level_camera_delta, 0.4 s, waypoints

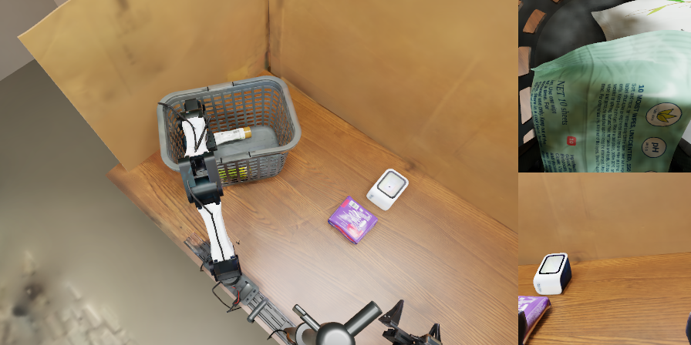R 394 950 54, 54 2 84, 83 16 -54, 101. L -240 1067 628, -12 99 12, 96 8 27, 71. Camera 1150, -2 89 45, 100 2 0

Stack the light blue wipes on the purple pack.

R500500500 L558375491518503501497
